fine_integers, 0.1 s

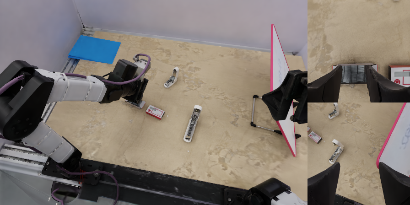R 175 -229 359, 85 30 -43, 34 -94 0, 62. L 329 155 46, 67 -21 -71, -31 -95 -1, 38. Camera -123 1 711, 54 10 -84, 18 -98 0
17518,-22933,35893,-24742,-4298,-15643,6160,32854,15493,4576,27712,-4469,11334,3758

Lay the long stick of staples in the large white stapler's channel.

17526,-22931,35889,-24740,-4287,-15644,6244,31439,16130,5649,27245,-5870,10959,2568
